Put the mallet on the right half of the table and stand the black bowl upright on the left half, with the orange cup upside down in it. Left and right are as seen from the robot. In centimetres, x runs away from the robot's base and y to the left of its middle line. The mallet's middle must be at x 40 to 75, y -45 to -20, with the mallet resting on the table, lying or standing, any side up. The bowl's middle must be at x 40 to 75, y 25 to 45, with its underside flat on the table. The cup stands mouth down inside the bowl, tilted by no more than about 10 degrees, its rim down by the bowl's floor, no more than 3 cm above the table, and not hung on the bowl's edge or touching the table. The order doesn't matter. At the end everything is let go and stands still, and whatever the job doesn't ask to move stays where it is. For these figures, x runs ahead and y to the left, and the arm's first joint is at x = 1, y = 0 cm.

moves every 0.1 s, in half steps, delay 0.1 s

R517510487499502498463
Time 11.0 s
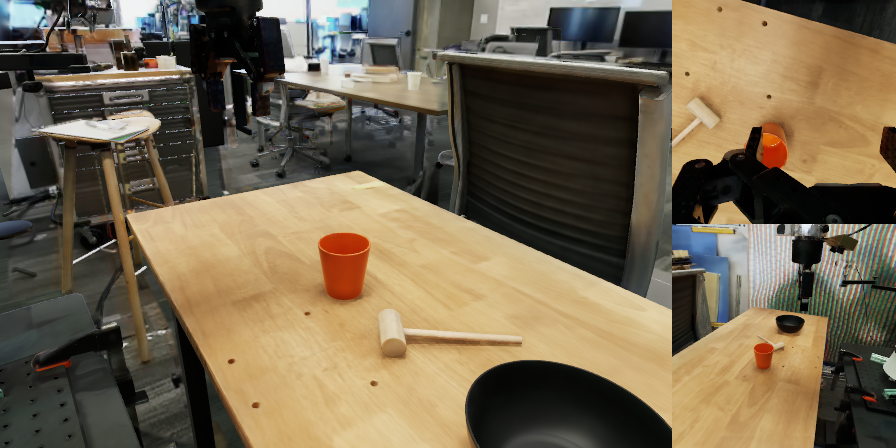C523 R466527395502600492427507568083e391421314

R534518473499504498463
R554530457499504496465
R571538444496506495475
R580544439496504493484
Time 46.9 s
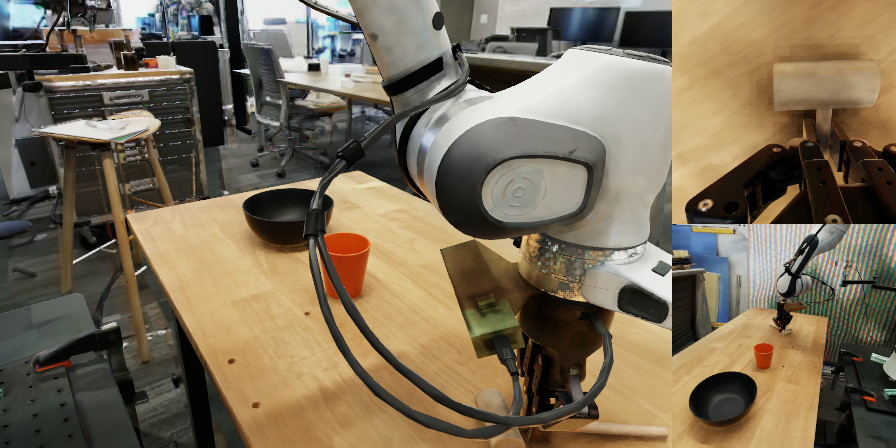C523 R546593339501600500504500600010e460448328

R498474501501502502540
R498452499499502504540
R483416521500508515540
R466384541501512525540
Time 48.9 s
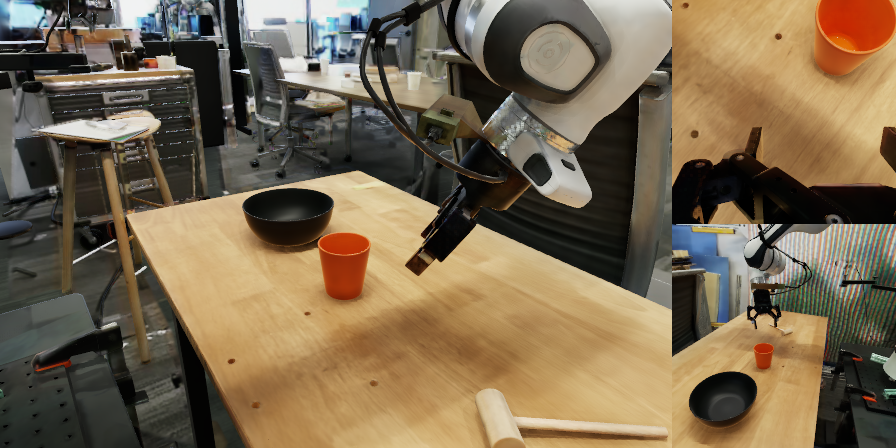C523 R520569387448583521537500593083e460450336

R463492546509510522500
R464496535508508521500
R463498531507508519500
R467498528505506517500
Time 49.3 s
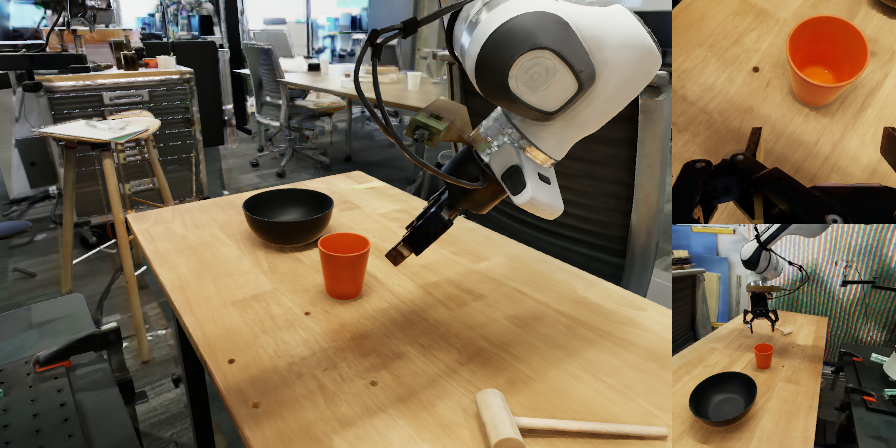C523 R515570394442577526541500591083e461452337

R467496524504506515500
R471492521504504513500
R474490518506504513500
R473488516506504513500
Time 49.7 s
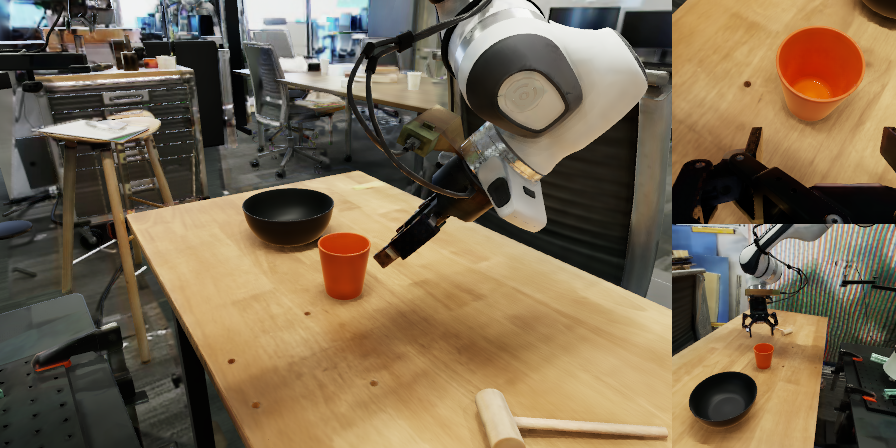C523 R512573398439574529543500590083e463454337

R473488514506504513500
R474488512504504513500
R478486509503504512500
R481484506503502510500
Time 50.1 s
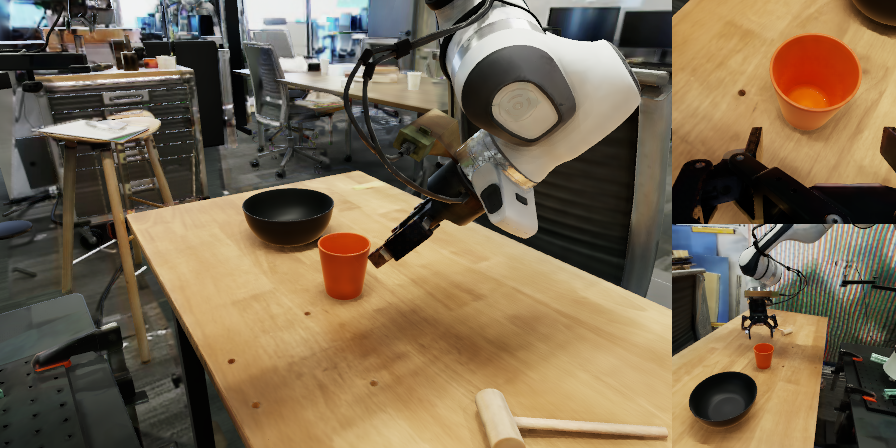C523 R511574399438572531544500590083e463455338

R484482503502502508500
R484480503502502508500
R484480503502502508500
R484480503502502508500
R488482501502502506500
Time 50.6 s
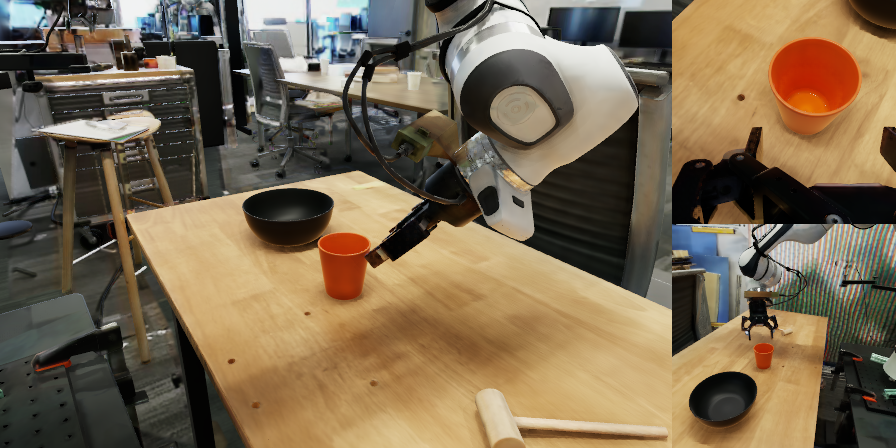C523 R510574400437571531545500589083e463455338

R493486498
R497488497
R499490496
R499494496
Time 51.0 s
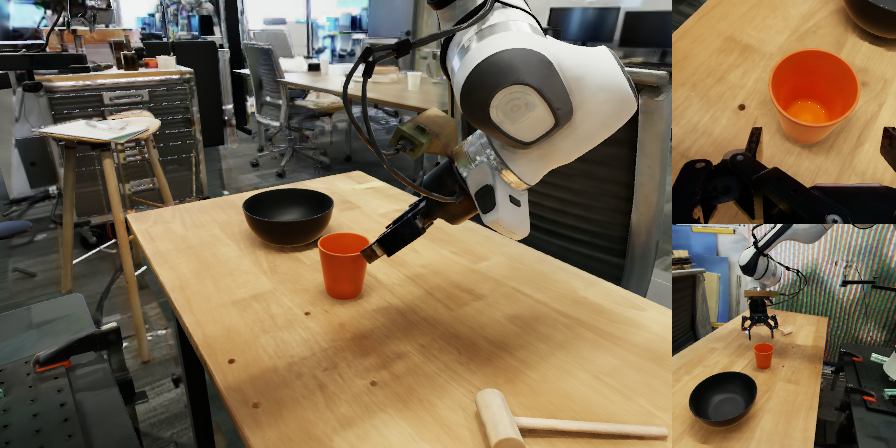C523 R508572401436569532545501589083e463455338

R499496496
R497500497
R497502497
R497504497
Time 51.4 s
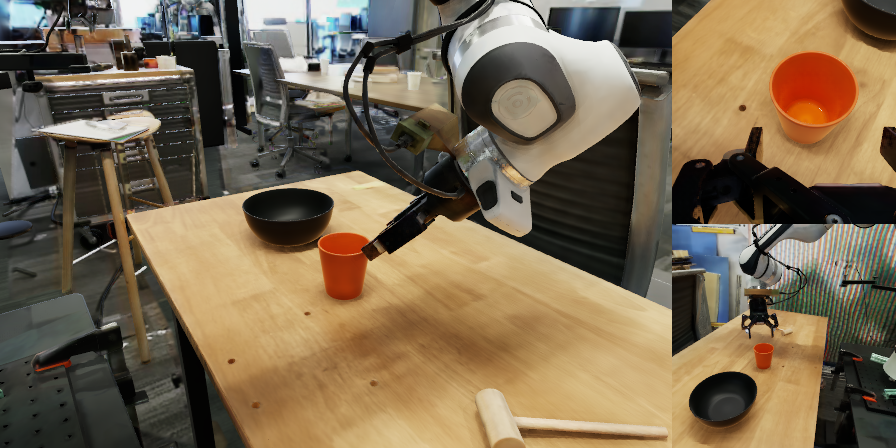C523 R509571400436569532546501589083e463454337

hold
hold
hold
hold
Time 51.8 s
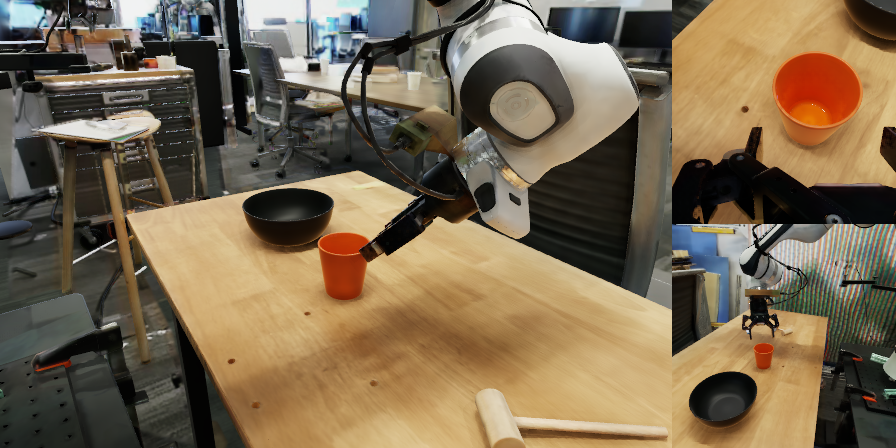C523 R508571400435569532546501589083e463454338

hold
R483518513
R467534524
R459544531
R467540528
R470538525
R478534523
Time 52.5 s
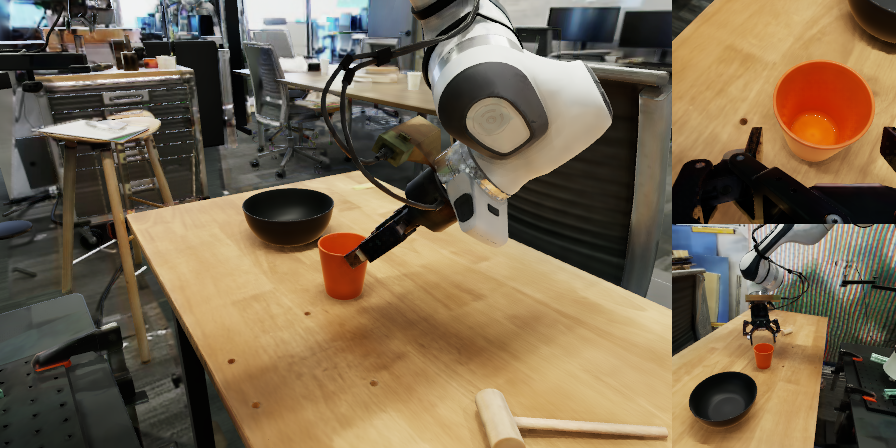C523 R503576402435569532546502589083e462454339

R481532520
R485530519503498495500
R487528518503498495500
R489526518505496494500
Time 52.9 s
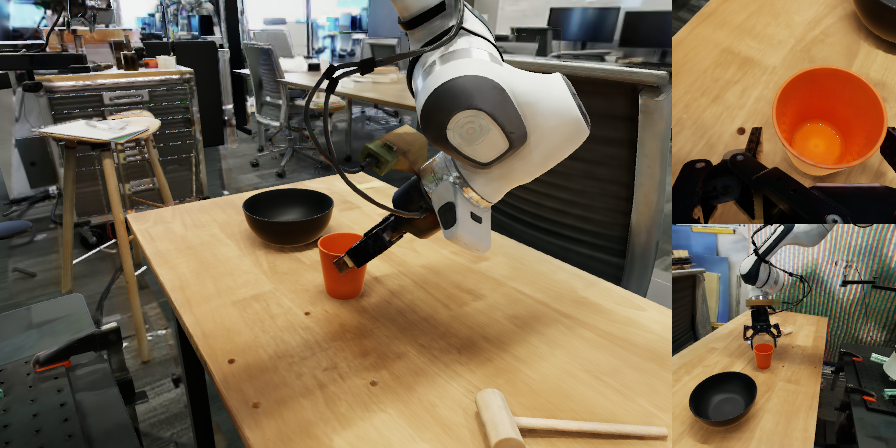C523 R499579404435569532547503588083e462454340

R490526517505496494500
R490526517503496495500
R490526517
R494522516
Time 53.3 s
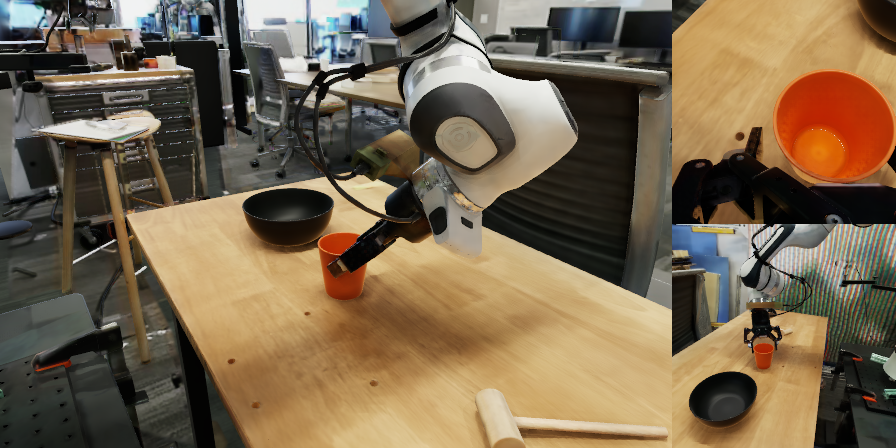C523 R497581405435569532546503589083e462454340

R498520515
R502516514
R504516513
R506516513
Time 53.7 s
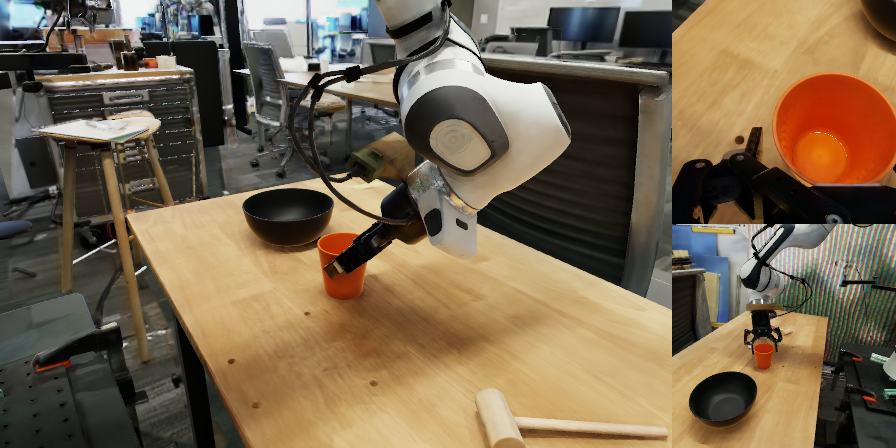C523 R496581405435569531546503589083e461454341

R506516513
R503514512
R502512508
R502508506
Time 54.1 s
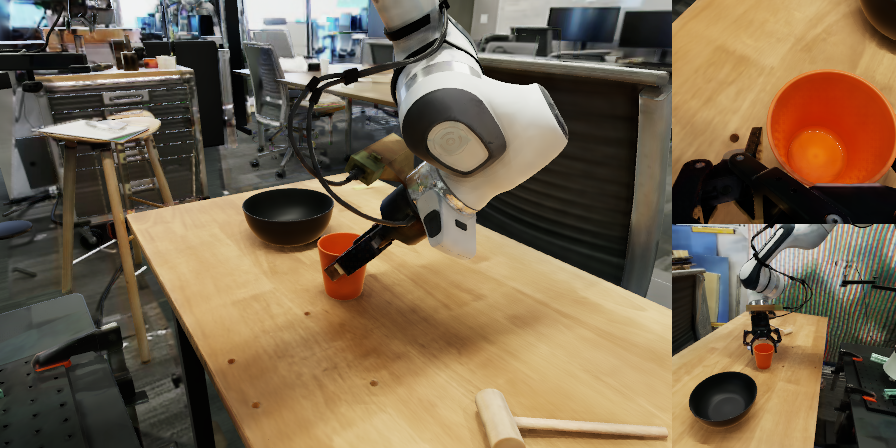C523 R496583406436570532545501589083e462455341

R503504503
R505500503
R507498502
R504496501
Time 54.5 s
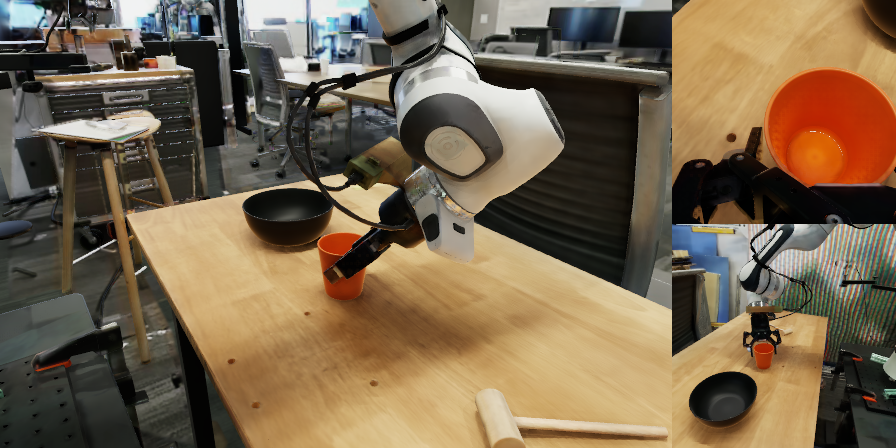C523 R496584407436570532545501589083e462455342

hold
hold
hold
hold
R499500498501500502460
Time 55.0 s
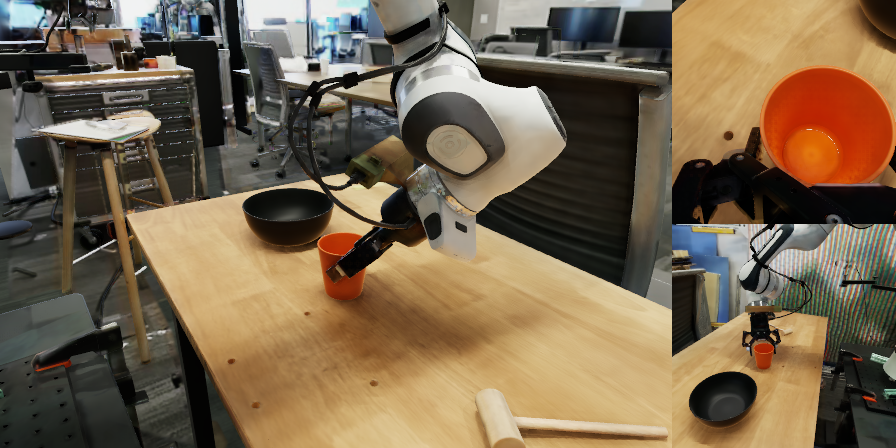C523 R497583407436570532545500589083e462455342

R499498498501500502460
R499498498501500502460
R499498498501500502460
R499498498501500502460
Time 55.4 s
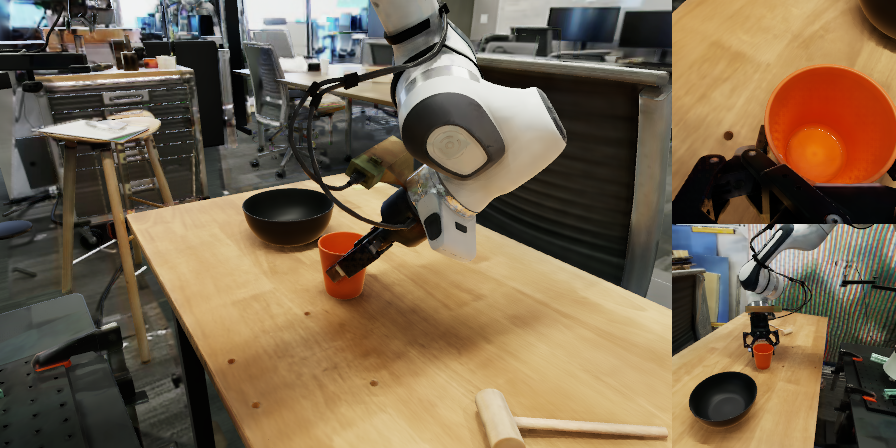C523 R497583407436570532545500589072e462455342

R499498498501500502460
hold
hold
hold
hold
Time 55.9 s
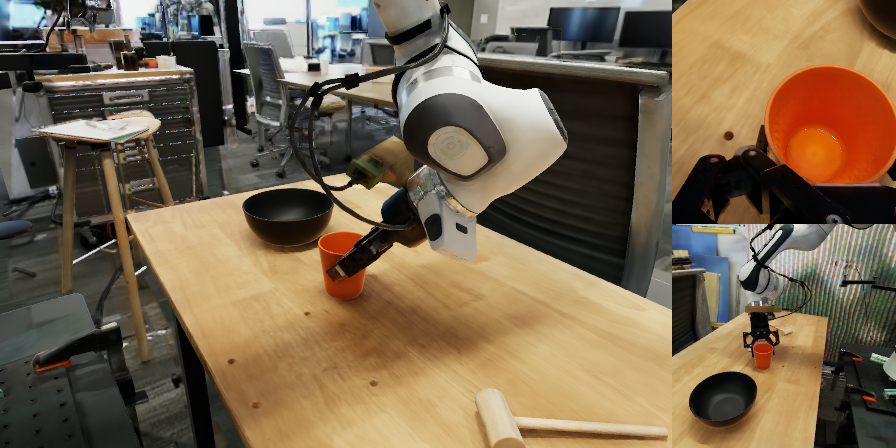C523 R497583407436570532545501589072e462456341

R500482500496502495490
R500466500494502487490
R500454500487506477490
R499448498482508466490
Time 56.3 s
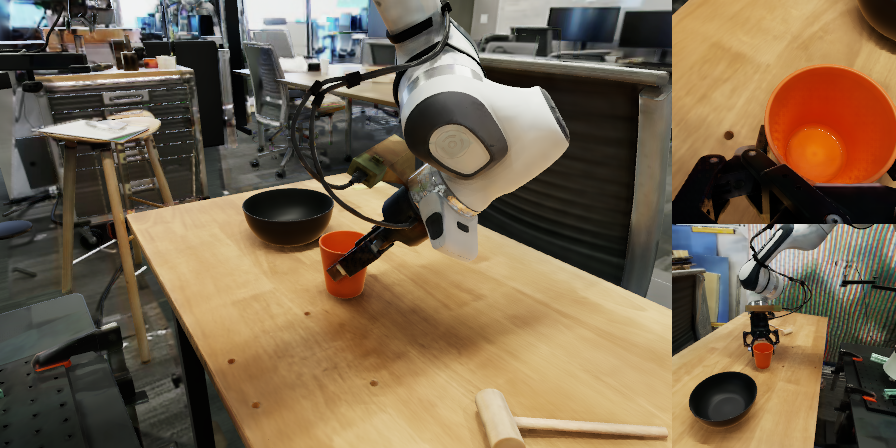C523 R498582407436570532545500589072e461454341

R494454495472510454490
R488464489468510449490
R484476482463510444490
R485484477463510444490
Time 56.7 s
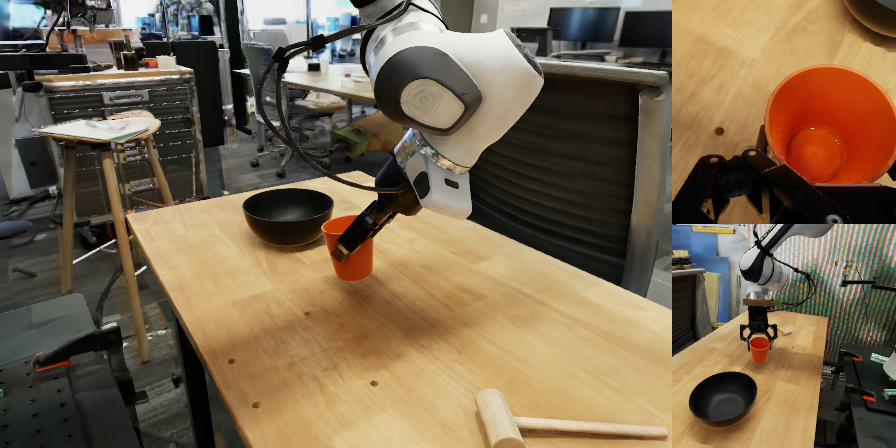C523 R500577409451583528549499587072e453446343

R486490475463510444490
R491492476465512445490
R493492477467512445490
R496490480467512445490
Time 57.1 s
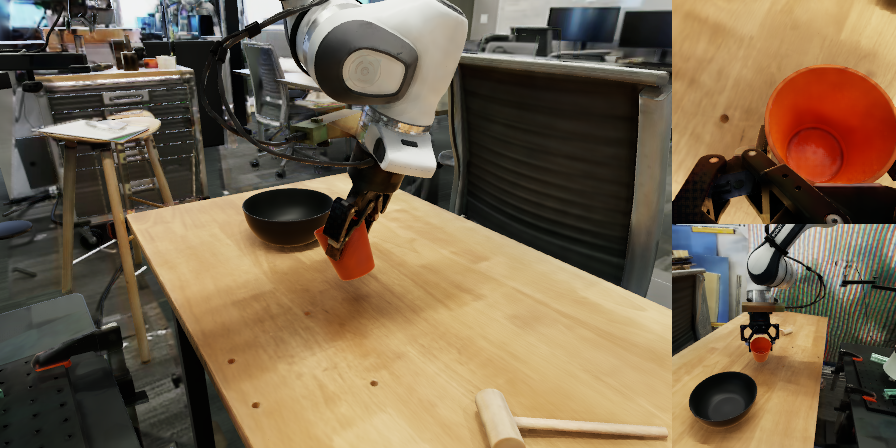C523 R499578408474595514553502585072e442439346

R497488482467510445490
R497486488470510446490
R496484493472510448490
R495484497472508448490
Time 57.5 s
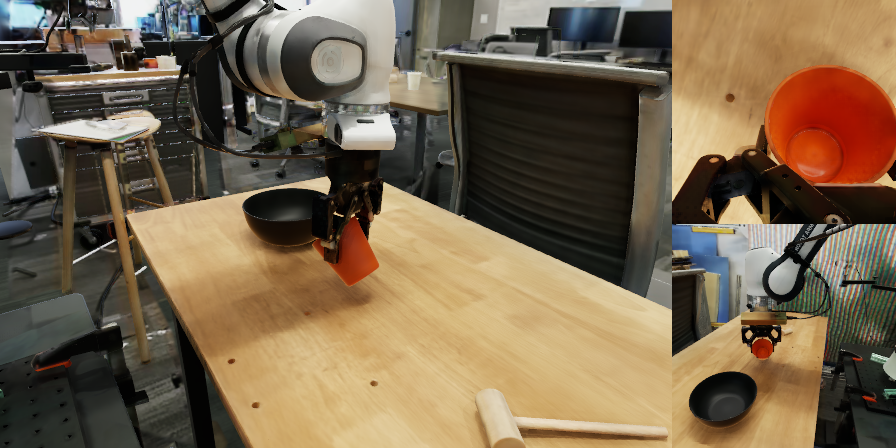C523 R499579406498600496558505581072e434436350

R496488499473508450490
R495490504473508450490
R496502507473508451490
R495514506472508454490
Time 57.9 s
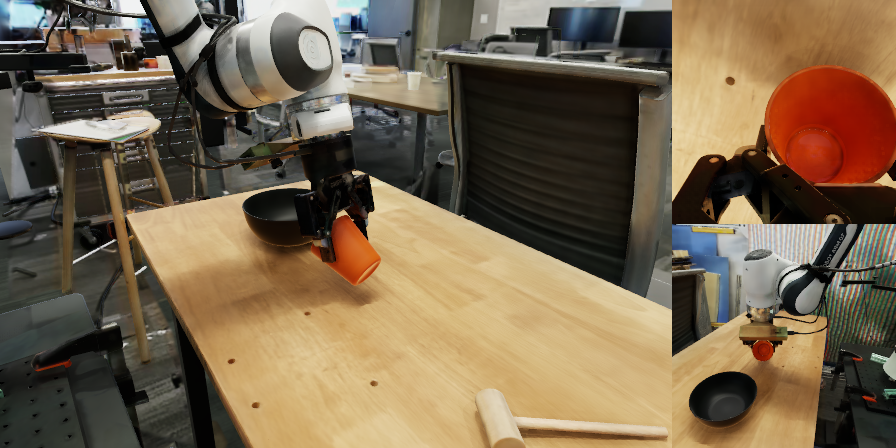C523 R500578405521595479563503578072e427436356

R498524507474506462490
R505526511481502470490
R510522514487500477490
R512518513490500480490
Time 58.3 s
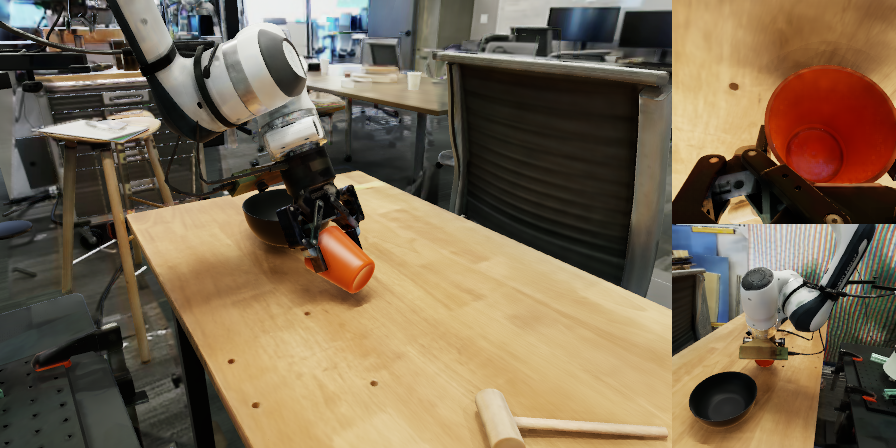C523 R498582404535587466567503574072e422440364

R510512512491498484490
R506510513491498484490
R502510514492498486490
R502508514494496485490
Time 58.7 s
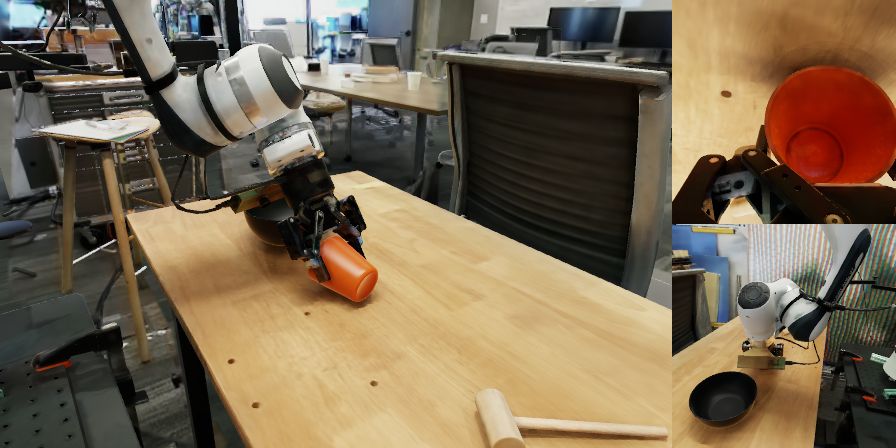C523 R499586403539583461568502573072e422444369

R501502516495496489490
R500498515498494492490
R500496515500494494490
R500496513501494496490
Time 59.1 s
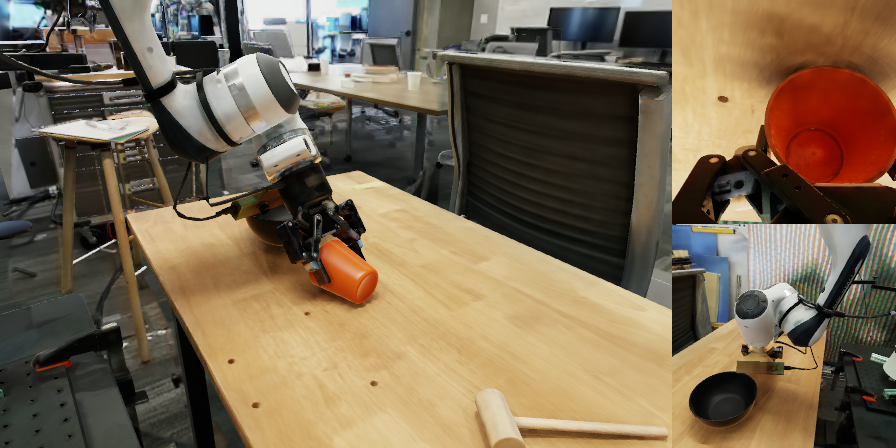C523 R499587404542581458569502573072e421446371

R500496513501494496490
R498498513501496496490
R497498511
R498498507
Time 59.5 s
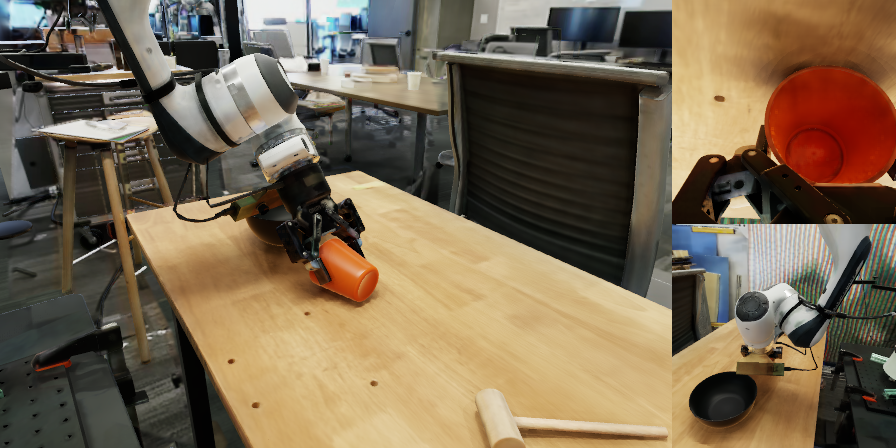C523 R499586405544580458568501574072e420446372

hold
hold
hold
hold
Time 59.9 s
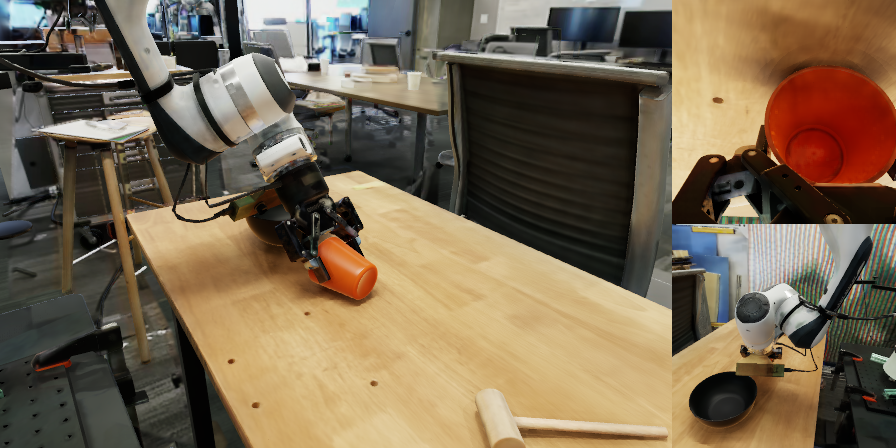C523 R499586405545579459567501574072e419446372

hold
hold
hold
R495494504503500503514
R492488507506500507511
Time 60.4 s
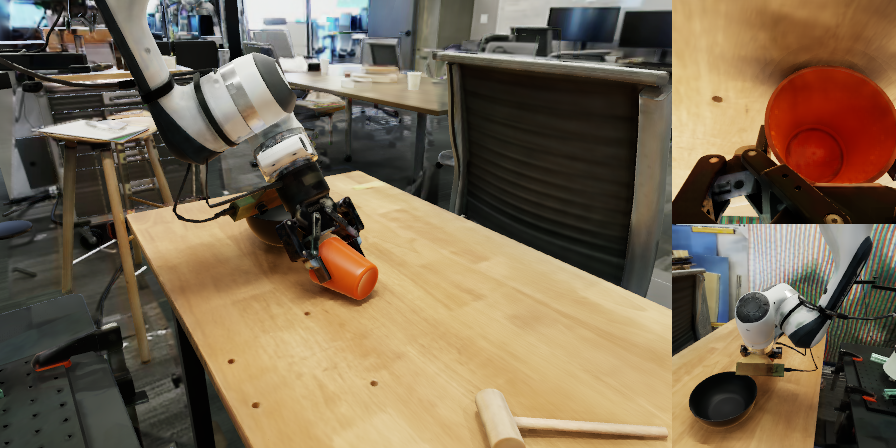C523 R499586405545579459567501574072e419446372

R485474513512500513511
R478460517519500522507
R476456511525500530500
R475458501530500539500
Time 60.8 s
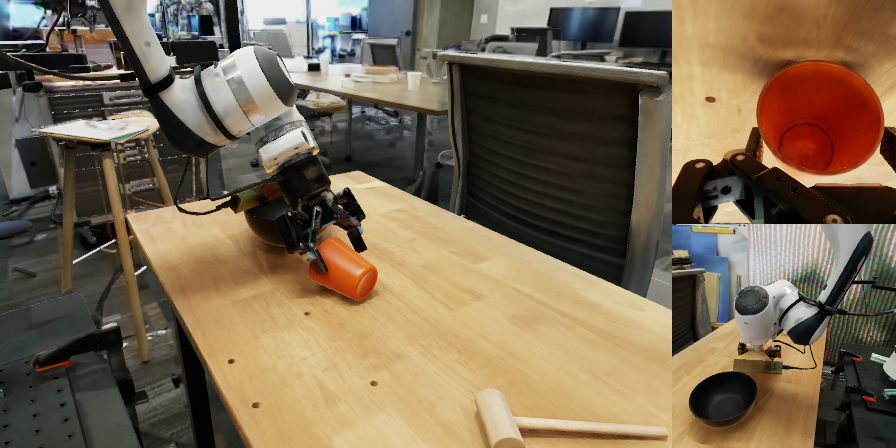C523 R499584408543582463567499574083e420444370

R482468489534500544500
R488476481537498548500
R491484478539498547500
R491488478541496547500
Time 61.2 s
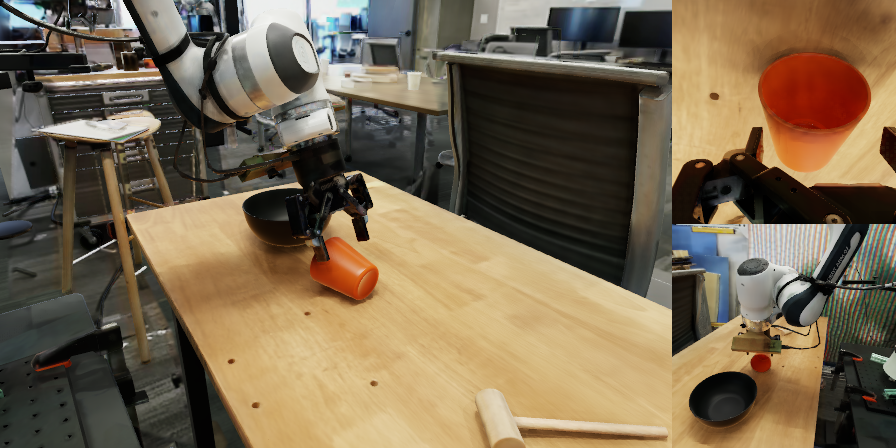C523 R500580408526594476568500573083e425439360

R491490482540496545500
R489492484540496545500
R490494488540496545500
R493496490541496542500
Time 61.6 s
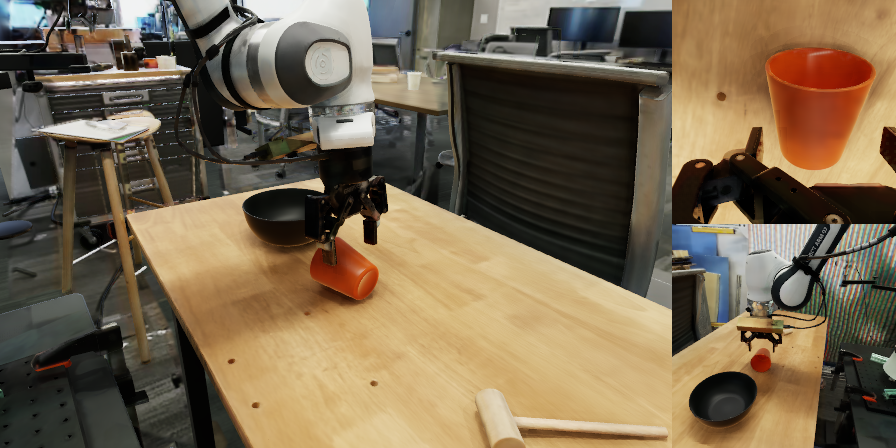C523 R501580405504600495568501573083e433436351

R493498492540496545500
R492500494540496545500
R494504500541496547500
R498510507542496546500
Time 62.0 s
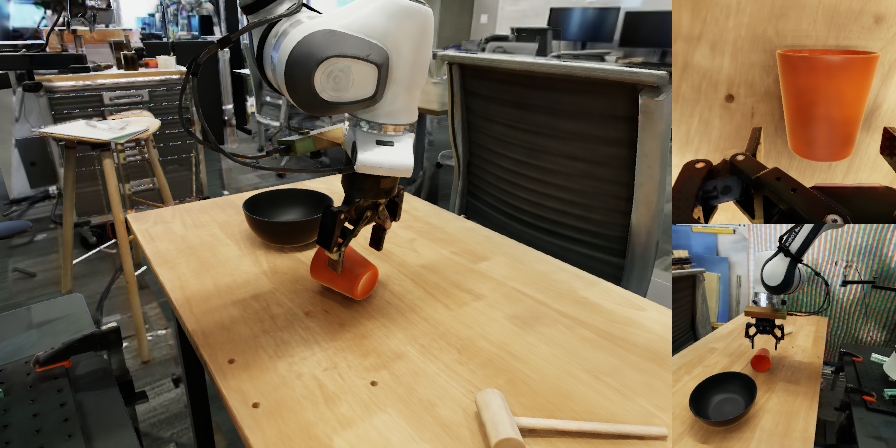C523 R502580402485598514568500573083e440437344

R501516510543498548500
R502520514543498548500
R503522518545498547500
R504522520547498547500
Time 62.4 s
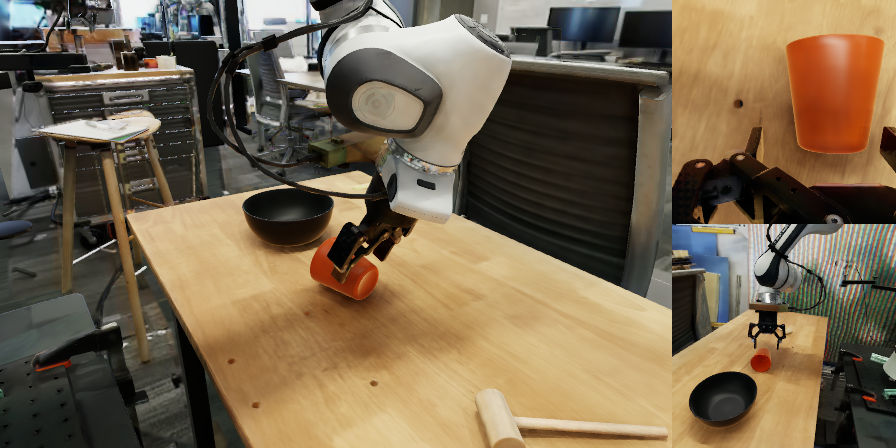C523 R503582399465589530568502574083e449441339

R500520527540498538500
R497518532534500532500
R492514538528500525500
R489508541527500521500
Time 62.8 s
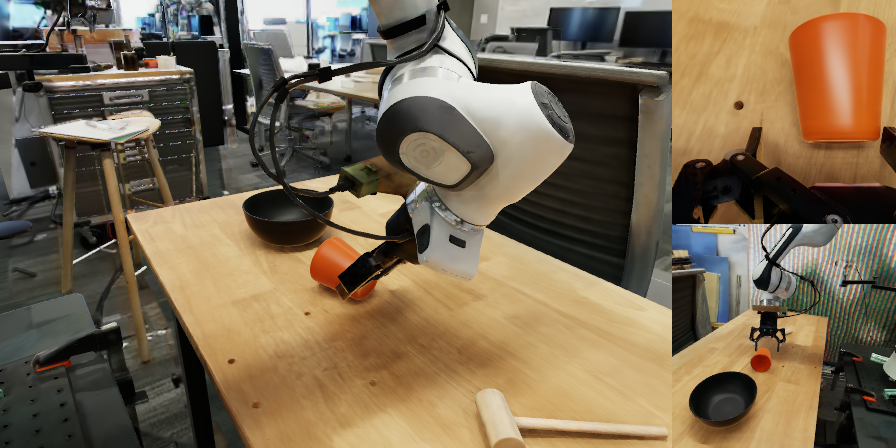C523 R503586398451576542567503574083e459450336

R488504537525500520500
R491500532524500518500
R495496524518502513500
R498492521515502510500
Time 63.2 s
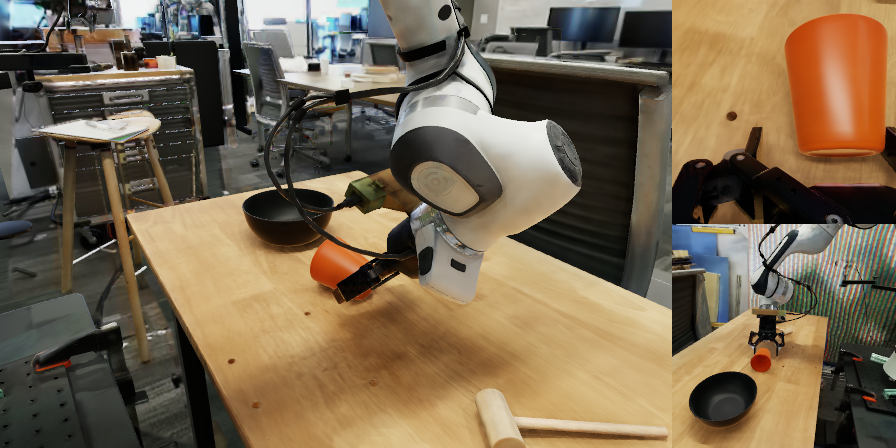C523 R502589401445570546567503575083e464454335

R498488521513502509500
R495484520512502507500
R495484520512502507500
R495484518512502507500
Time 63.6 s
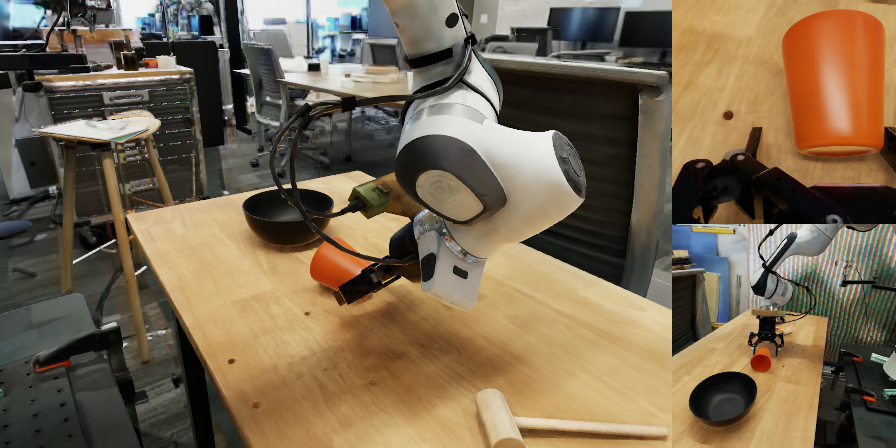C523 R502590401444568548567502574083e465456334

R496488514510500505500
R498494507507500502500
R499498504
hold
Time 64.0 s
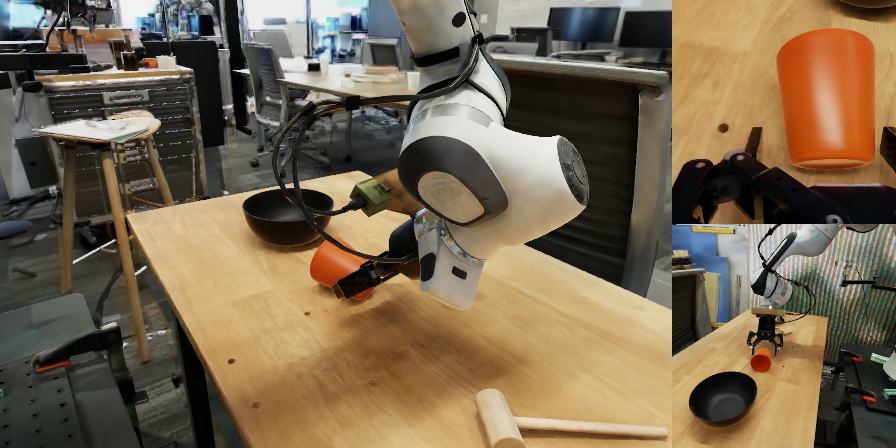C523 R501588403443565551567500574083e466456334

hold
hold
hold
hold
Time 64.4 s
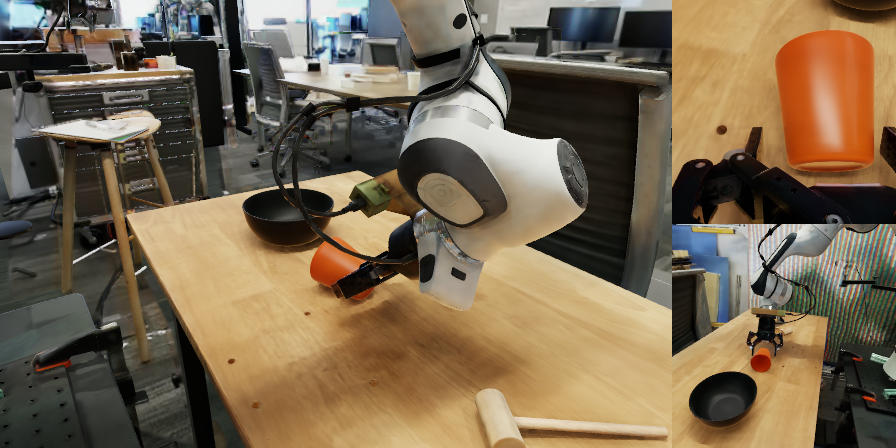C523 R501588404443564552567500574083e466457334

hold
R499500498498500501460
R499500498498500501460
R499500498498500501460
R499500498498500501460
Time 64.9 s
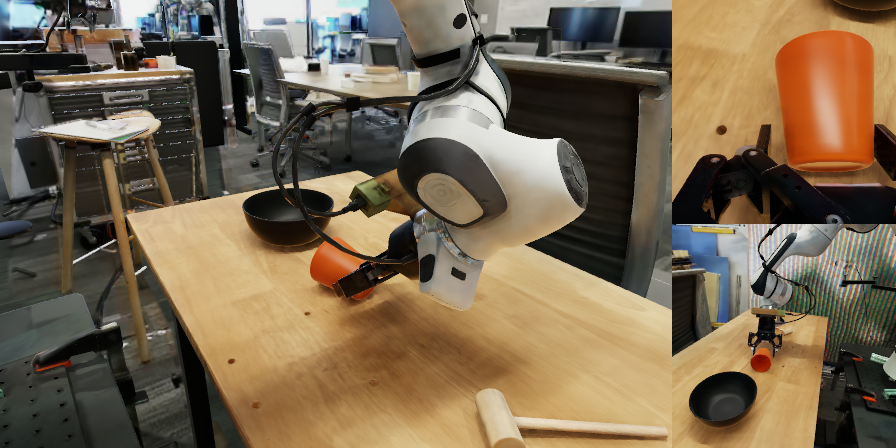C523 R501588404443564552567500574067e466457334

R499500498498500501460
R499500498498500501460
R499500498498500501460
hold
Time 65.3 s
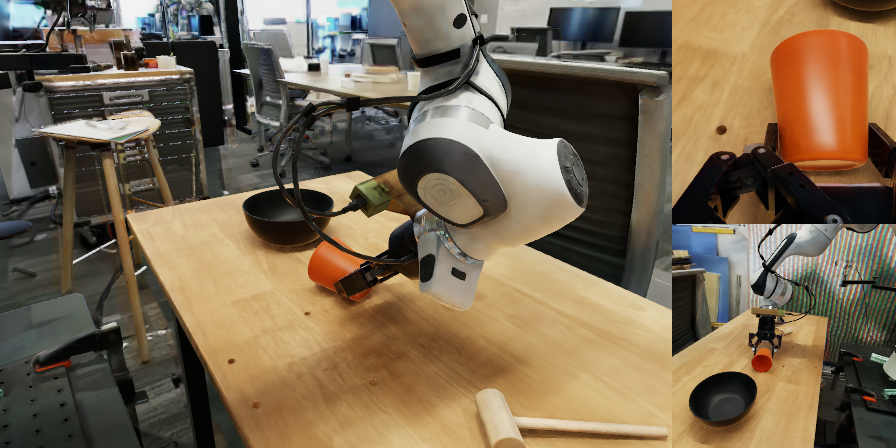C523 R501588404443564552567500574063e466456334

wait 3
R499478498495498497490
R499456498492496494490
R499412498485492486490
R497372497479490477490
R487352504472486469490
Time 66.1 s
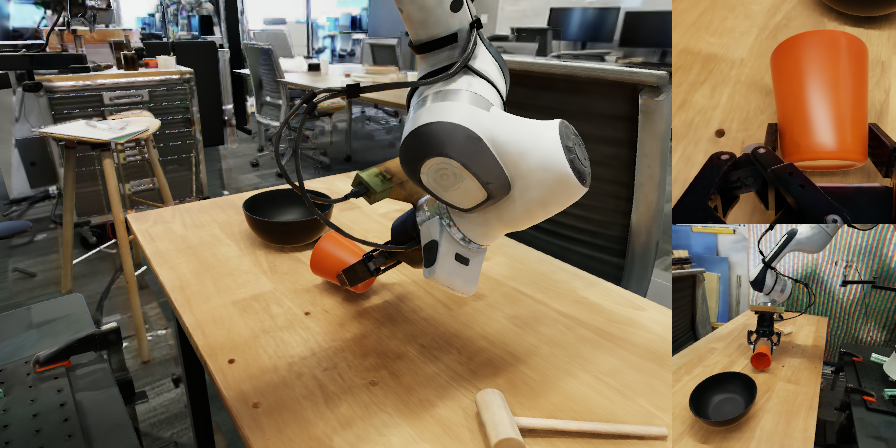C523 R503583404444567549566500575063e463453334

R475346507467484464490
R463372515465482458490
R457402519464482456490
R458442527466484454490
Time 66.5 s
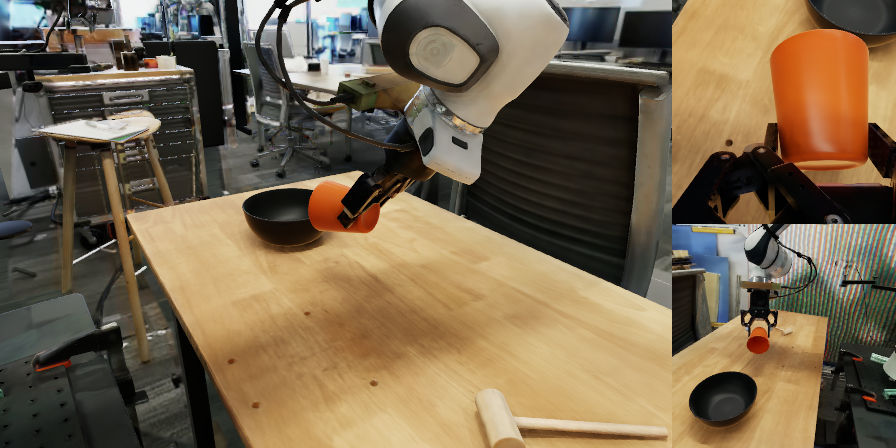C523 R502562409452581534559501581063e448440337

R461472532468484453490
R466492539472486452490
R467502545473484451490
R468504549475484451490
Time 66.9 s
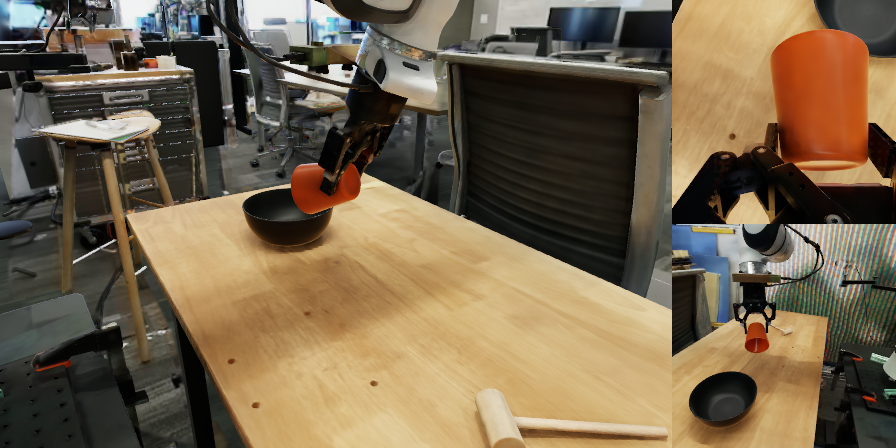C523 R496555416468594515552504585063e436433340

R469502553477484450490
R470498555479484450490
R471496556479482450490
R471494558481482449490
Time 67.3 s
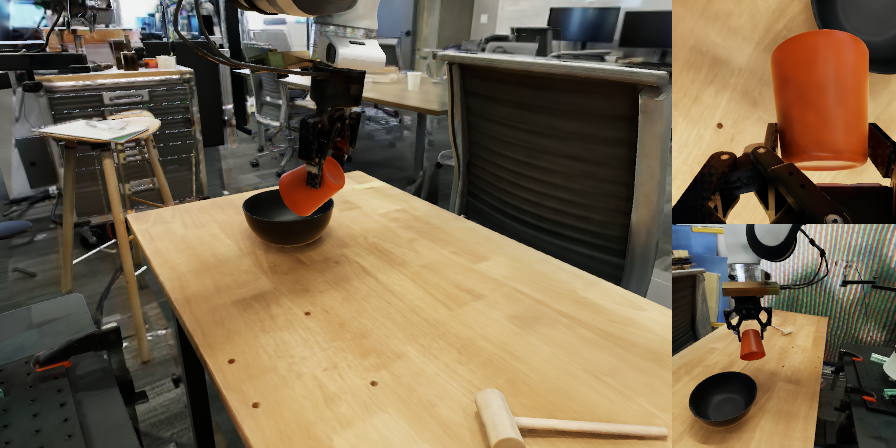C523 R490556424490599499546506589063e430432345

R472494560484482451490
R473494564486482450490
R472496569486480452490
R473498572488480451490
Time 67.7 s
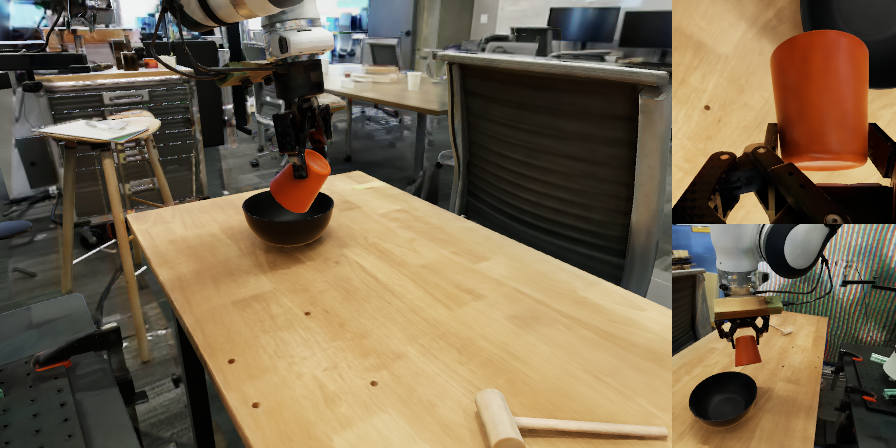C523 R485555432515598487540506591063e425432350

R472500577486480452490
R472502577484480453490
R474504576485480454490
R484506559489486468490
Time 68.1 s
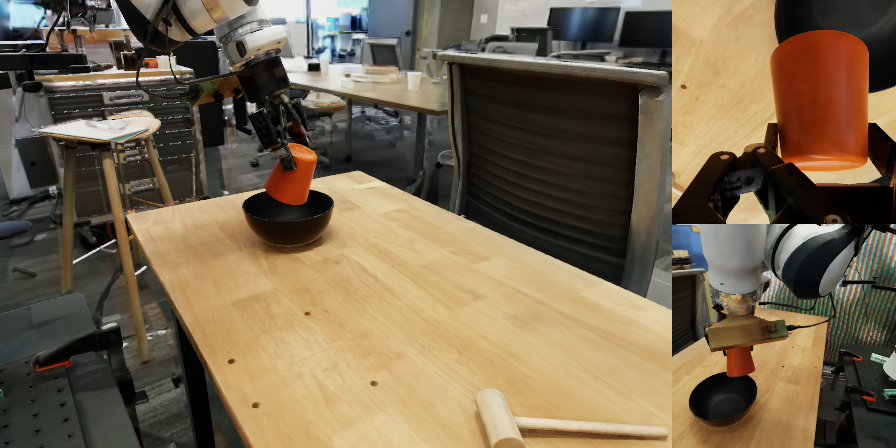C523 R480554441540590483533504594063e421434356

R485508556491486469490
R490510551492488471490
R489510549491486469490
R488510539492490479490
